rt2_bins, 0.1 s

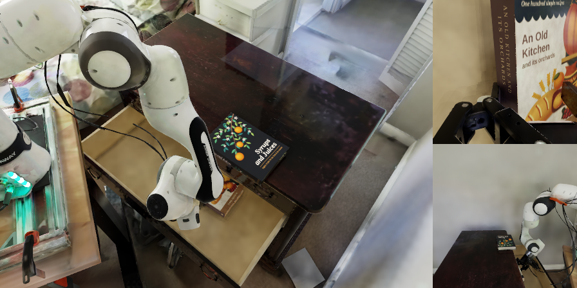R 477 -134 -239, 51 29 -81, 71 40 59, 72. Camera 331 -572 771, 21 52 -83, 93 -38 0

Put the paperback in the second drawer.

0 126 127 128 128 129 128 46
